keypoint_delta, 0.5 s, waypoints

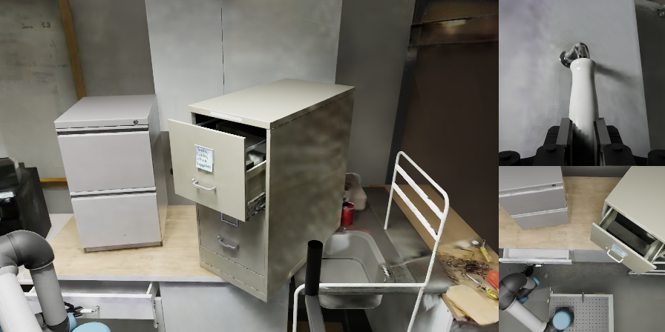R -738 1204 1189, 62 34 71, -1 90 -43, 12. Camera 1121, 0 40 92, 100 0 0

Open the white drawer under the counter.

R499498398500511497500490507
